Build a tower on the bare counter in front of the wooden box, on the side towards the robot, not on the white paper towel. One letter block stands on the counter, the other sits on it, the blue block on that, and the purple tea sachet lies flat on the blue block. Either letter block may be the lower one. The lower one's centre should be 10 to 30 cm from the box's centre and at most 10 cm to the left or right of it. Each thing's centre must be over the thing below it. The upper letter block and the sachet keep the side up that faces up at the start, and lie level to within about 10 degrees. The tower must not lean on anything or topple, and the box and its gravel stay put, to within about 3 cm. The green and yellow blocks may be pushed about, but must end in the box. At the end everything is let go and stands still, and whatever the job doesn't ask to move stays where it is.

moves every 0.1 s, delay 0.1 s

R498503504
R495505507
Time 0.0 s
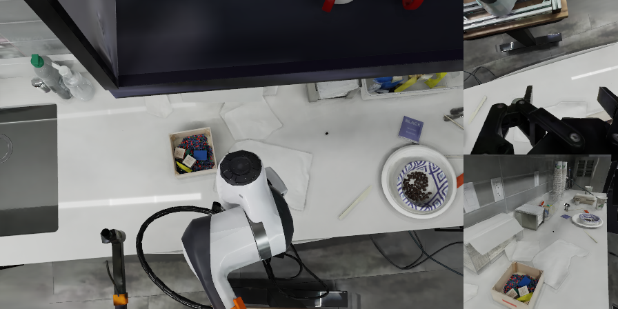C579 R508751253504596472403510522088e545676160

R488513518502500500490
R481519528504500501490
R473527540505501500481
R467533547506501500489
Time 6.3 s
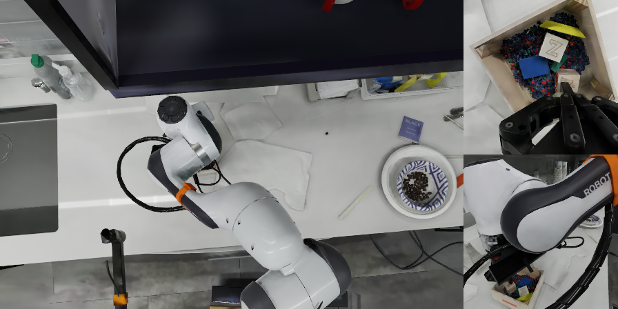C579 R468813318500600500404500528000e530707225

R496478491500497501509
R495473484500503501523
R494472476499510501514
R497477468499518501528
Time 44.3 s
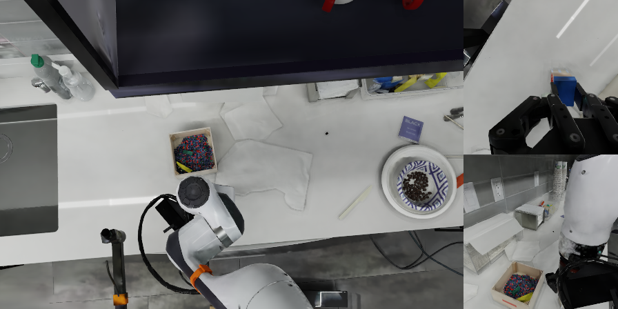C579 R480809272500600500434500575028e538681190

hold
hold
hold
hold
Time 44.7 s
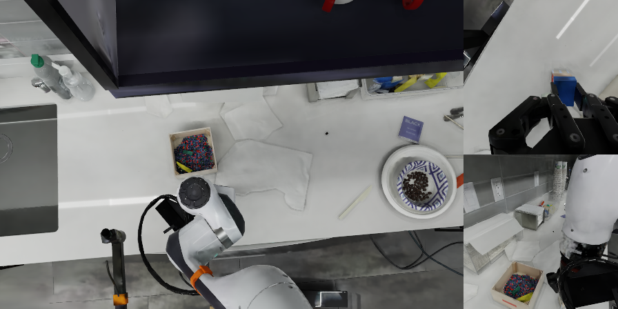C579 R480808272499600500435500576028e538680189

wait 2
R500502500
R500504500
R500504500500500500523
R499503501500500500523
R499502501500500500523
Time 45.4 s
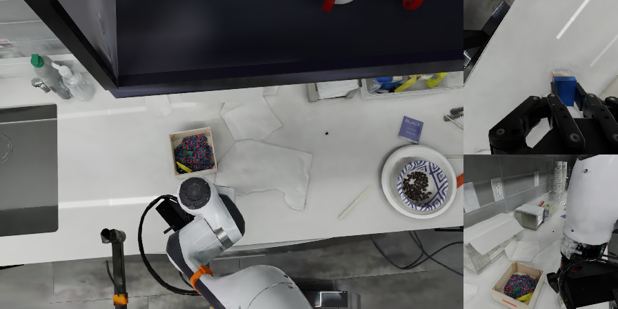C579 R481808271500600500435500576032e538680189

R499500502500500500515
R499491502500500500506
R499482502
R505464504
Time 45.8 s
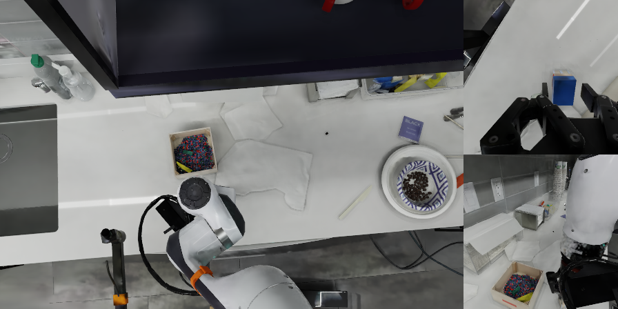C579 R480808271499600500435499576051e538680188

R512449505
R536453514499497499500
R557464521500494499500
R575481527499493499507
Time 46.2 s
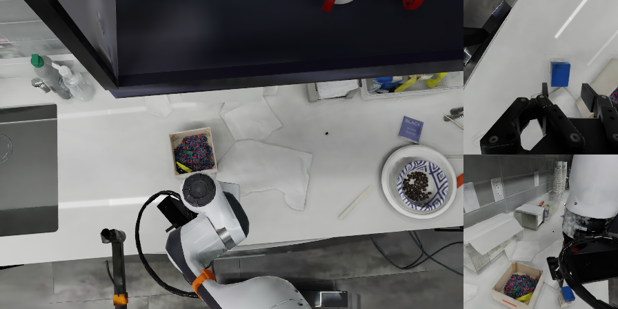C579 R485797274499600501433498575051e541678182

R585494529498492499507
R587502528498492499508
R584504527498492499500
R582503526498492499505
